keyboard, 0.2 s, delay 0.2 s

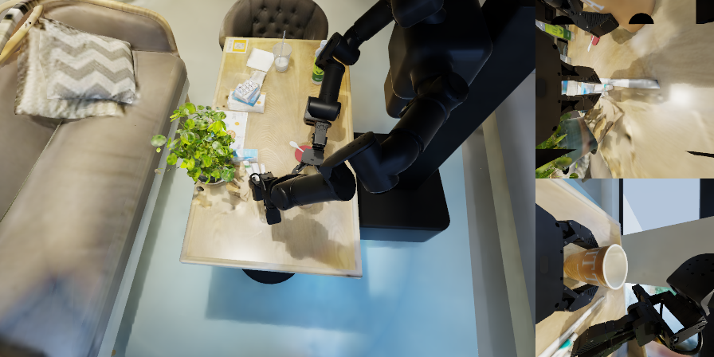R 129 1060 476, -21 38 -90, -97 0 22, 81. L -41 1063 547, -14 75 64, -98 0 -21, 25. Camera 1114, -1 89 46, 100 1 0

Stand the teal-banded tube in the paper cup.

R> x3 L> f12 q2
